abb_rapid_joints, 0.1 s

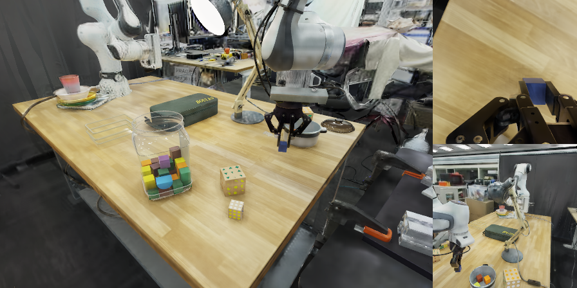R joints 5 25 -8 -142 30 161 23, 432 -33 58, -6 11 -99, 82 57 1, 24. Camera 115 524 395, 65 -58 -49, -67 -74 -2
MoveAbsJ [5.4,24.6,-7.9,-142.3,30.3,161.1,22.7], vmax, fine, tool0;
g_MoveTo 24.4;

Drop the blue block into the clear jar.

MoveAbsJ [15.8,10.3,-14.1,-143.9,17.8,149.2,40.9], vmax, fine, tool0;
g_MoveTo 0.1;
